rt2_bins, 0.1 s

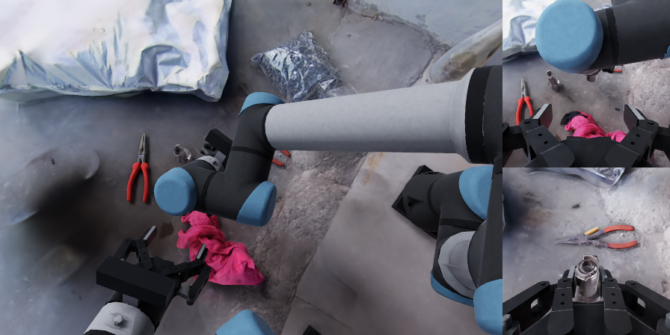R 460 -30 104, 0 -50 -87, -100 0 0, 24. L 414 176 312, 21 -61 -77, -94 -33 1, 85. Camera 334 71 860, 11 -14 -98, -79 -61 0

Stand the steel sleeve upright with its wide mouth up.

0 128 127 132 151 128 128 254 131 121 123 121 126 122 0
